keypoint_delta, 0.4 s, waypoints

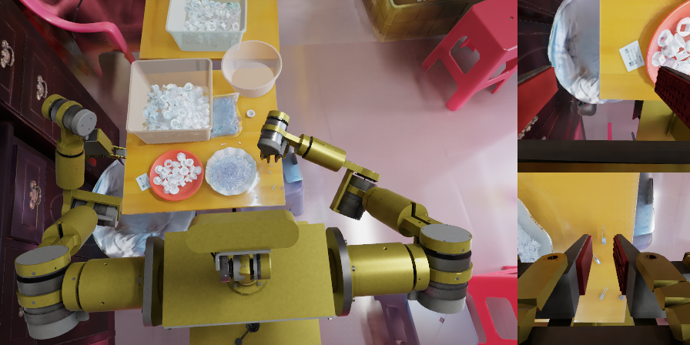R 54 1224 478, -1 100 5, 100 0 7, 20. L -486 1105 416, -2 100 -3, 100 2 7, 83. Camera 1286, 0 94 33, 100 0 0

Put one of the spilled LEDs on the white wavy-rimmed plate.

R500545501496499498504500502 L500498501
